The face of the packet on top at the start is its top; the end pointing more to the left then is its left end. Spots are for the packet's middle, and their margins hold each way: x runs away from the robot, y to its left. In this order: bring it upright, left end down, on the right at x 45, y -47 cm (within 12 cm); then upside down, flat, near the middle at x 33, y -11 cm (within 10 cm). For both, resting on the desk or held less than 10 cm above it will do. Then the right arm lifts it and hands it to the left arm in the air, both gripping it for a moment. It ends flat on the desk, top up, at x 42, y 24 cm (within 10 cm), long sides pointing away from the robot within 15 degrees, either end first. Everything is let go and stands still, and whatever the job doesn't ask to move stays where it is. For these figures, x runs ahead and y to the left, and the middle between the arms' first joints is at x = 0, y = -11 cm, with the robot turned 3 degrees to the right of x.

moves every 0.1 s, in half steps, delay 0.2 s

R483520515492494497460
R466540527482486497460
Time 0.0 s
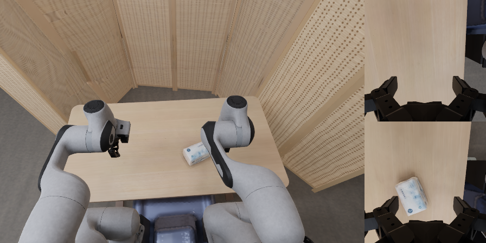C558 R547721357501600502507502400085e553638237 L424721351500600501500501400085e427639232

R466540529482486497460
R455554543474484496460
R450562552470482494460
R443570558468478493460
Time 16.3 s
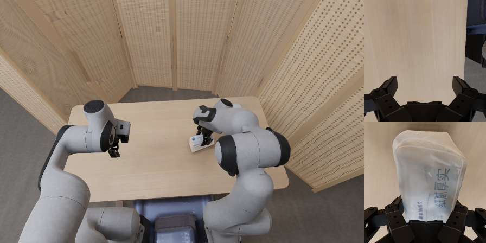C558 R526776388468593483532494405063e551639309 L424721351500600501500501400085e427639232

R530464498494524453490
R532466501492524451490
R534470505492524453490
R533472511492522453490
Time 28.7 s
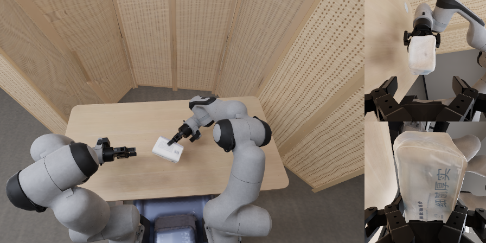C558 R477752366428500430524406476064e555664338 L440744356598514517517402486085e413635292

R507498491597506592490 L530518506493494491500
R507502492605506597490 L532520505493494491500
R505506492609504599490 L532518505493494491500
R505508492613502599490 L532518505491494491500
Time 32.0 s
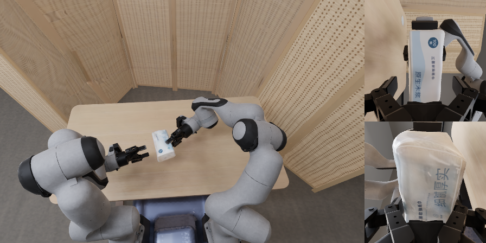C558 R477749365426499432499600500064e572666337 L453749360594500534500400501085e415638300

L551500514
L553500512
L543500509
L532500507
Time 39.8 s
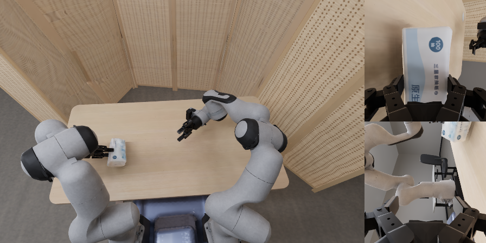C558 R492749379427499432499600500085e576674340 L395774367585549516549413506063e403649315

L491528491496512502522
L493528491496510502522
L495522492496508500517
R500502496 L496512494
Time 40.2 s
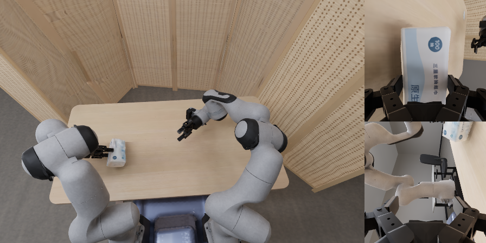C558 R492749379427499432499600500085e576673340 L395775367585550514550413505074e402650316

L498502496
L500496498
L502492498
L502492498
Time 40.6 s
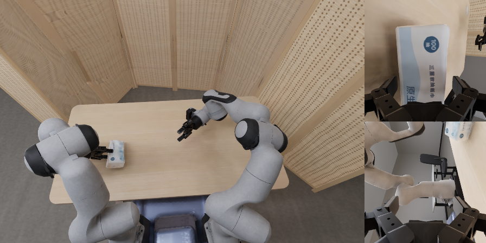C558 R492749378427499432499600500085e576673340 L394778367586550511550413505085e401653319

L502492498
L502494498
L502494498
L496500498
L492508497
L482512499
L472516498
L458516497
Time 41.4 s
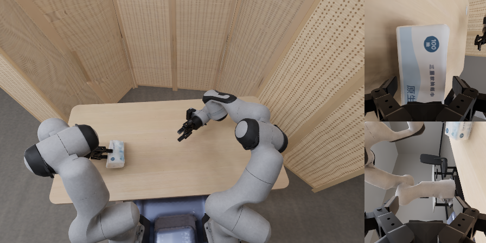C558 R492749378427499432499600500085e576673340 L393778366586550511550413505085e401653319

L446516498
L434506497
L424498498
L426486498
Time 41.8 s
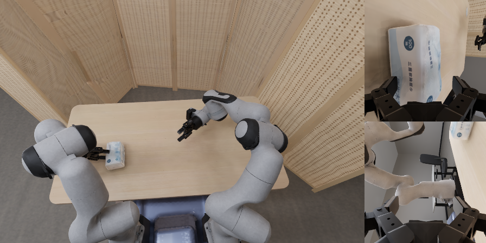C558 R492749378427499432499600500085e576673340 L388778366586550512550413505085e398654318

L434480499
L446478500
L458482501
L468486501
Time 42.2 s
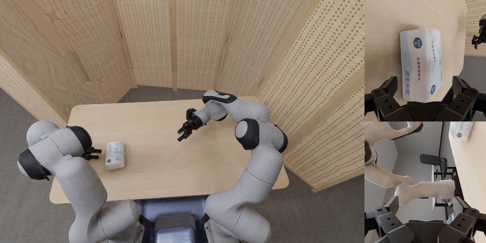C558 R492749379427500432500600500085e576673340 L378774365586549513549413503085e394655318

L476490502
L480492500
L482492501
L484492501
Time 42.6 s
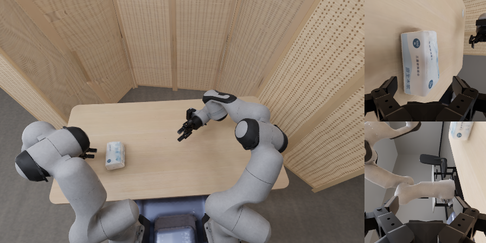C558 R492749379427500432500600500085e576673340 L373770365586549512550413502085e393655317

L484492501
L484492501
L488494501
L492498501
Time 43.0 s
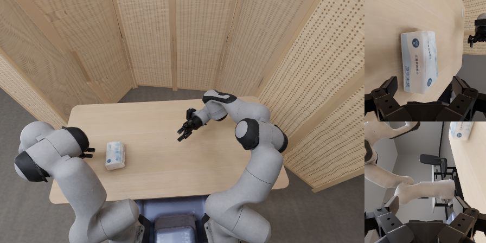C558 R492749379427500432499600500085e576673340 L372768364586549512549413502085e393655316

L494500502
L496502502
L496502502
L496502502
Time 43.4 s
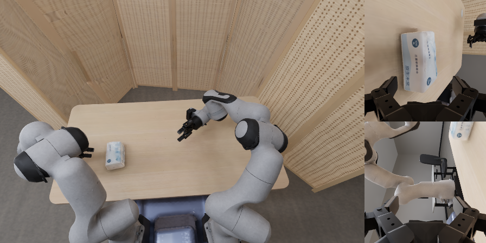C558 R492749379427500432499600500085e576673340 L371768364586549512549413503085e392655316

L498504502
L500504502
L502506502
L502506502
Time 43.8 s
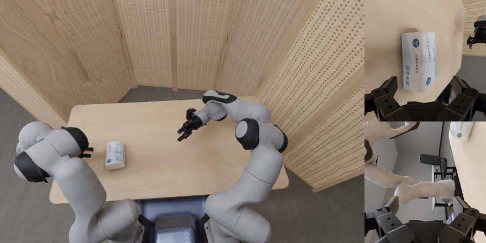C558 R492749379427500432499600500085e576673340 L370767364586550512549413505085e392655316

L502506500
L500504500
hold
hold
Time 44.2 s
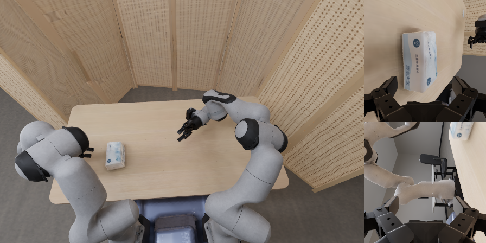C558 R492749378427500432499600500085e576673340 L370768365586550511550413505085e393655317

hold
hold
hold
hold
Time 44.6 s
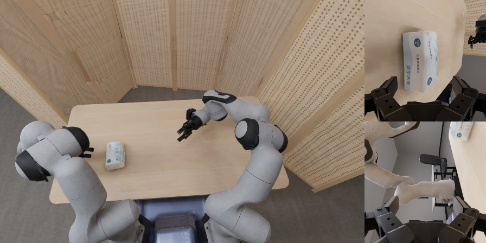C558 R492749378427500432499600500085e576673340 L370768364586550511550413505085e393656317

hold
hold
hold
hold
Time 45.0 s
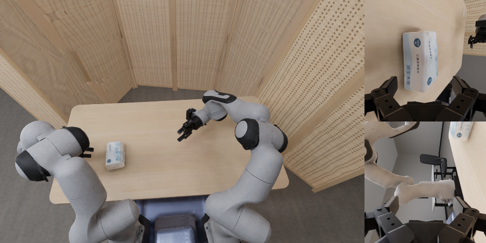C558 R492749378427500432499600500085e576673340 L370768364586550511550413505085e393656317

hold
hold
hold
hold
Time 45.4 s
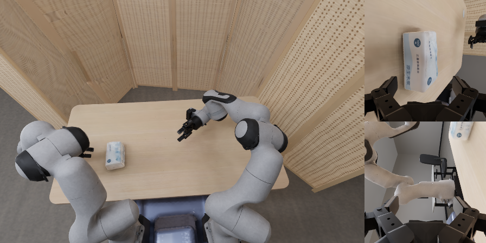C558 R492749378427500432499600500085e576673340 L370768364586550511550413505085e393656317

done
